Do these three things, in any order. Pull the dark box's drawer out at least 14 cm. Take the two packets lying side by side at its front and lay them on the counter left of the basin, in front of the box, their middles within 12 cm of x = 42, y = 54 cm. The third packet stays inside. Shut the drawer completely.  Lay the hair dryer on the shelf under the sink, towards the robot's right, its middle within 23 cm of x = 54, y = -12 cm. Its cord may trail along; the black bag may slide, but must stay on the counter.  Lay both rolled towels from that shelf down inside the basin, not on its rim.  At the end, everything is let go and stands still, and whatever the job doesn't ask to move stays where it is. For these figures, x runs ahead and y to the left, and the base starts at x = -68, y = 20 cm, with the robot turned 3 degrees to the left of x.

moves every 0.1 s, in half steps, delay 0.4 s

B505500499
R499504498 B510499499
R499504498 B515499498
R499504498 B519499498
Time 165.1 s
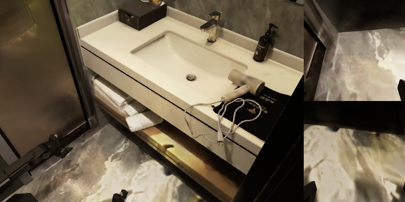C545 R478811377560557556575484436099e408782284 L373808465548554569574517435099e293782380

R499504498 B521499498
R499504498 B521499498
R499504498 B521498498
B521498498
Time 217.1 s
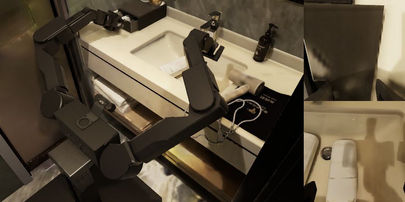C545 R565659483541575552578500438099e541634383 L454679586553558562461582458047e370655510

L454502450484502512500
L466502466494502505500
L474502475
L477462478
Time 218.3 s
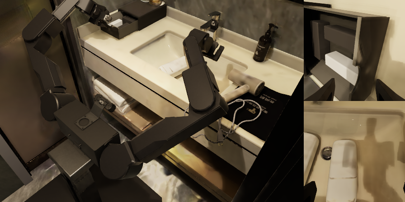C545 R565659483541575552578500438099e541634383 L440666566543576548458564436047e364646502

L514500512481470488500
L516496512483472491500e518508514
L518498508483472491500e516514518
L524498508481472482500
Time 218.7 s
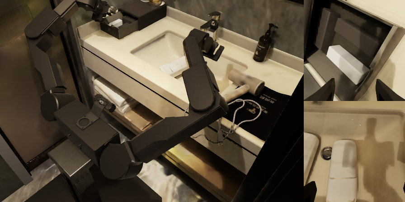C545 R565659483541575552578500438099e541634383 L442663569539579548480558421047e368644502

L518492505484474485500
L522490504484474488500
L524494505482474489500
L521498508481472488500
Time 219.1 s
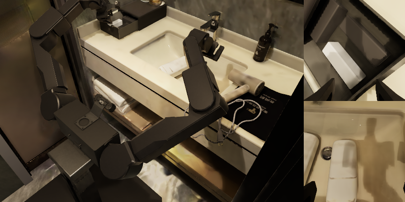C545 R565659483541575552578500438099e541634383 L445664572534583545504547412047e372644504

L519498509481470488500
L517498509482472489500
L521498508482472489500
L519498509481472488500
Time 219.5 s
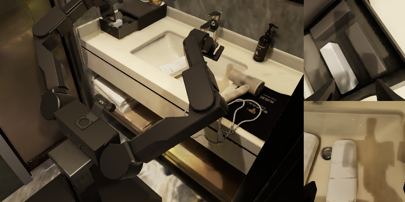C545 R565659483541575552578500438099e541634383 L448663573533585541527533410047e376643505

L519498509482472489500
L510498508490482492500
L511496503492486494500
L513498505486480491500
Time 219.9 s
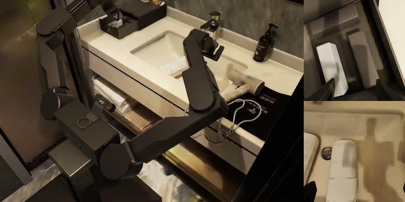C545 R565659483541575552578500438099e541634383 L452663574532587536549517415047e380642506

L515498505488484492500
L517496504489484491500
L514494506488478489500
L513496505489482491500
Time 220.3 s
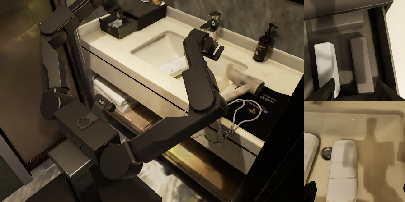C545 R565659483541575552578500438099e541634383 L454663576532589533563507422047e384641506

L511496501493492495500
L507496499
L503494500
L504496499
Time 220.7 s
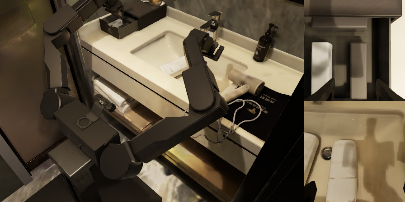C545 R565659483541575552578500438099e541634383 L456663578532590530573497432047e388641506

L506496497
L506496497
L504496496
L503498497
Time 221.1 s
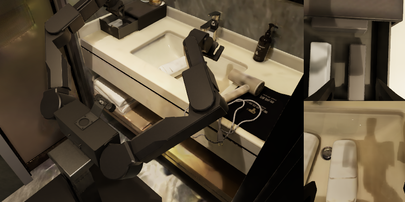C545 R565659483541575552578500438099e541634383 L456663578532590530575495434047e390641506

hold
hold
L508526503497502497500
L514552506496502496500
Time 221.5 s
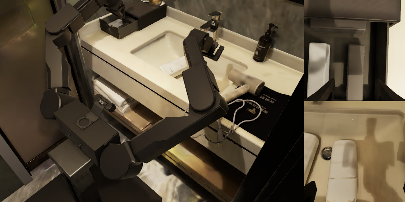C545 R565659483541575552578500438099e541634383 L457663578533590529575494434047e390641507

L508568509496502498500
L501566501
L494538500496502498500
L493532495e478524512
L497532497e480524510
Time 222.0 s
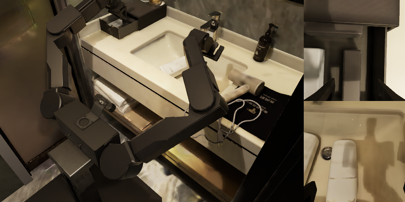C545 R565659483541575552578500438099e541634383 L460667579535589528574492433047e391642508

L496538496
L493526498
L493520495
L493520498
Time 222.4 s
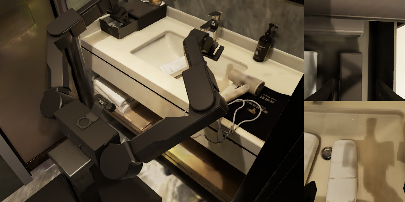C545 R565659483541575552578500438099e541634383 L461674579536589527574491433047e389646510

L493524498
L492526500
L493526498
L490524498
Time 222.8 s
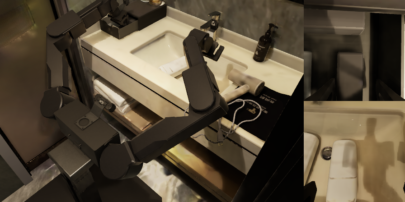C545 R565659483541575552578500438099e541634383 L461679578536589526573490433047e388648511

L490518498
L492514500
L492512500
L492512500
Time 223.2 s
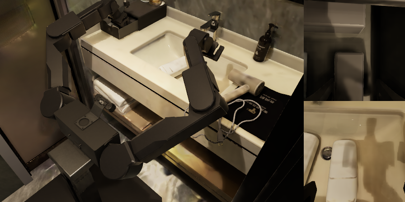C545 R565659483541575552578500438099e541634383 L461682578536589526573490433047e387649512

L492512500
L492512500
L494508500
L496504501
hold
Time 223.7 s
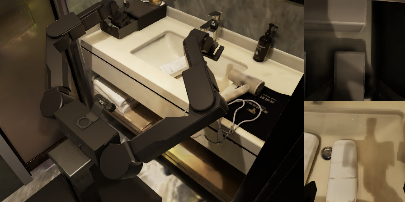C545 R565659483541575552578500438099e541634383 L461682578537589526573490433047e387650512

hold
hold
hold
hold
L500500500500500500495
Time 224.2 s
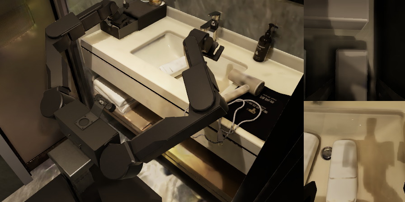C545 R565659483541575552578500438099e541634383 L460683578536590526573490432047e386650512

L500500500500498500495
L500500500500500500490
L500500500500500500490
L500500500500500500490
L500500500500500500490
L500500500500500500490
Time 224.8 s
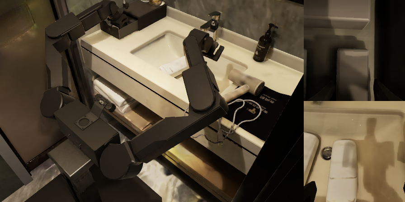C545 R565659483541575552578500438099e541634383 L460683578536590526573490433038e386650512

L500500500500500500490
L500500500500500500490
L500500500500500500490
L500500500500500500495
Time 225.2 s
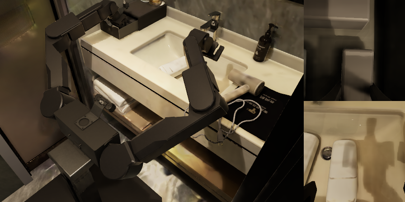C545 R565659483541575552578500438099e541634383 L460683578536590526573490433025e386650512

L500500500500500500495
L503458500500500500495
L507418502500500500505
L512384508
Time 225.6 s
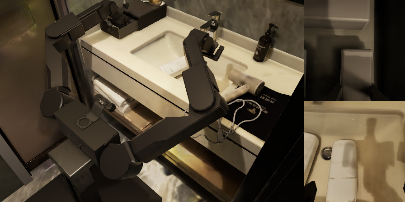C545 R565659483541575552578500438099e541634383 L460683578537589526573490433024e386650512

L523364501507498493500
L514386471507498493500
L503414444506496495500
L488450424506502500500
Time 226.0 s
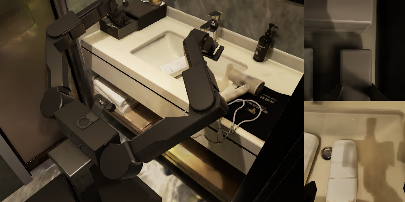C545 R565659483541575552578500438099e541634383 L459678578533591523573490433023e388648511

L477482421506506503500
L465500426505504506500
L465502426507504507500
L471494421508506506500
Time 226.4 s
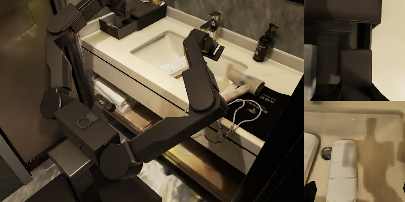C545 R565659483541575552578500438099e541634383 L461660572534590527575491435023e390640506

L471494421508506506500
L481496450506504503500
L485514457504504502500
L481532452506502503500e461504484
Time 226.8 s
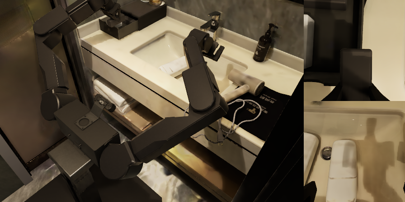C545 R565659483541575552578500438099e541634383 L454660559531590530576495435023e377640502

L478530452506504503500e460506482
L489540470
L502556490
L502564496
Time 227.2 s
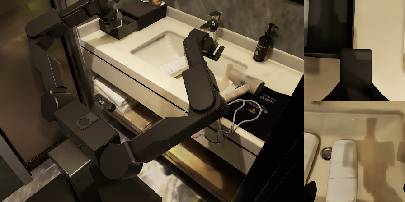C545 R565659483541575552578500438099e541634383 L450662549529590532575499434023e369640500

L500548497
L502536496
L504528499
L501534499
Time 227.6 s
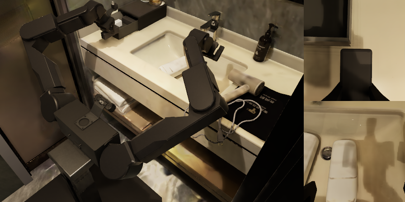C545 R565659483541575552578500438099e541634383 L448670545530589534575500433023e364643499

L500532500e498524515
L500522500e498522513
L503516494
L504506496
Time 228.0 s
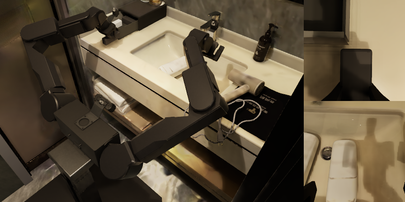C545 R565659483541575552578500438099e541634383 L448679545529590533574500433023e363646501

L504508496
L504512496
L503508497
L503502497
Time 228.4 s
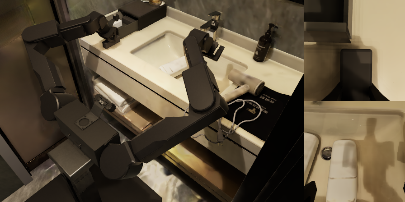C545 R565659483541575552578500438099e541634383 L448683545528590533575501433023e362649503

hold
hold
hold
hold
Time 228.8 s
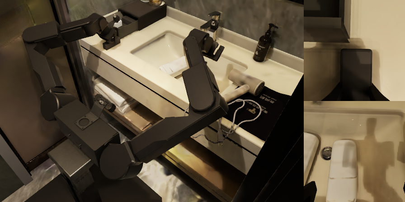C545 R565659483541575552578500438099e541634383 L448685545528590533574501433023e362650503

hold
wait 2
L500500500500500500524
L500500500500500500524
L501498501500500500515
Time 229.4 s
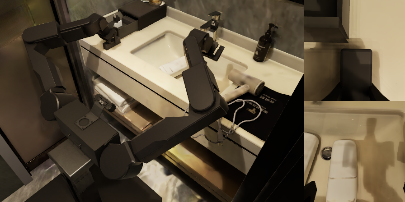C545 R565659483541575552578500438099e541634383 L448685545529590533574501433023e362650503

L500496503
L500496503
L500496503
L500496503
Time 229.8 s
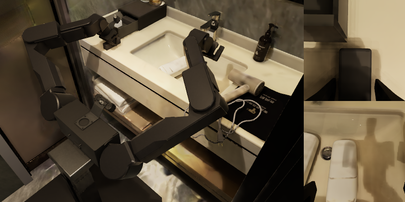C545 R565659483541575552578500438099e541634383 L448686545529590533574501433046e362650503

L501454501
L501414501
L505378514504498496500
L509370519507498496500
L505416547506496497500
L501456569504496499500
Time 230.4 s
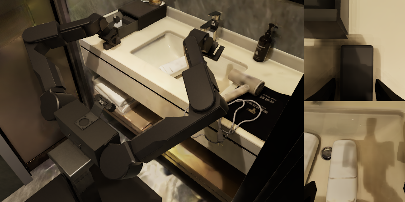C545 R565659483541575552578500438099e541634383 L447682545527592530574501433046e363648502

L494480573503496500500
L495496575503496503500
L499498576504496504500
L499500574501496504500
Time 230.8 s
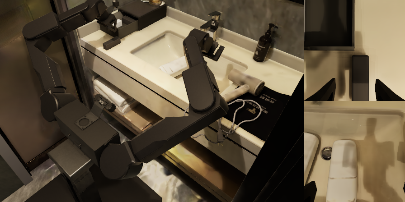C545 R565659483541575552578500438099e541634383 L448665550528590533573503432046e367643500

L499502576501496504500
L495502578503494503500
L495502572503494503500
L498500548503494503500
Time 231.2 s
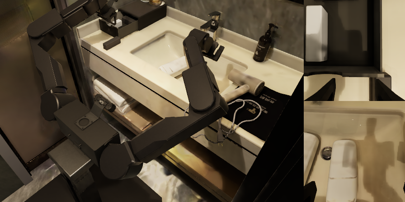C545 R565659483541575552578500438099e541634383 L447664563527590535572505431046e371643503

L498498540503494503500
L503498536
L502502538
L501502531
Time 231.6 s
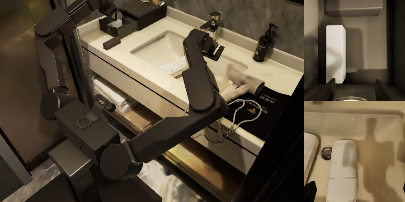C545 R565659483541575552578500438099e541634383 L446665576525590537573508432046e379643505

L502498526501498501500
L503496521
L508496517
L506498516
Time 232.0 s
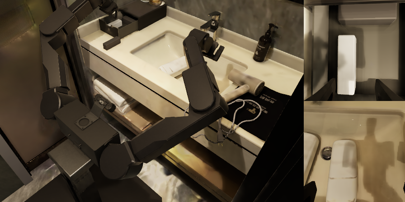C545 R565659483541575552578500438099e541634383 L445665583523590538573509433046e384643507

L505498517501500501500
L505498514
L508496509
L508496503
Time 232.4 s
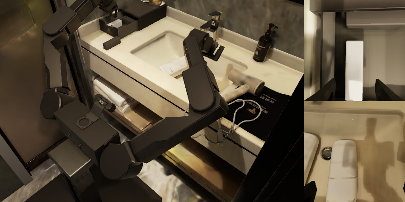C545 R565659483541575552578500438099e541634383 L445665586522590538573510433046e387643508

L508498500
L508498500
L508498500
L507498499
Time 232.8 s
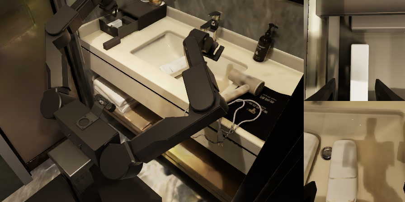C545 R565659483541575552578500438099e541634383 L444665588522590538574511433046e389643508

hold
hold
hold
L501522507
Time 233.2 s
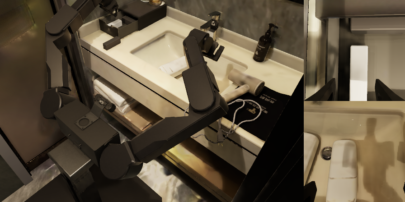C545 R565659483541575552578500438099e541634383 L445665588522590539573511433046e389643508

L502544514
L501558510
L499556501498500504500
L490536498
L490532498e478520509
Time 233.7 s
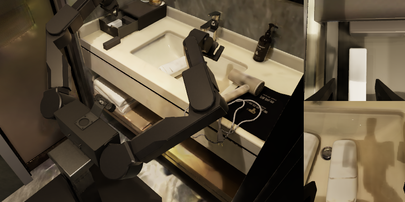C545 R565659483541575552578500438099e541634383 L446666589523589540573511433046e390643508

L493534498e478522509
L499538493
L496522496
L496514496
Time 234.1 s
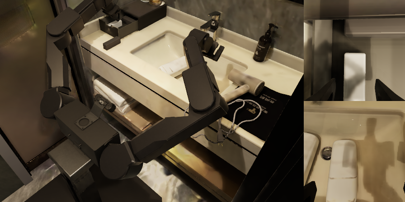C545 R565659483541575552578500438099e541634383 L447673590521589540574512433046e389646510

L497518497
L496522496
L492526497
L492524497
